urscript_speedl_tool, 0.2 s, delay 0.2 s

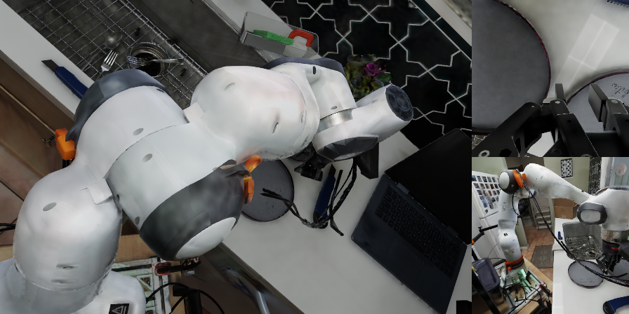R 505 800 325, 4 100 0, -19 1 -98, 32. Camera 856, 36 87 34, 92 -38 0

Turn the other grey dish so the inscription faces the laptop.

speedl(in_tool([0.009, -0.027, 0.004, 0.00, 0.00, 0.02]), a=5)
rq_move(163)
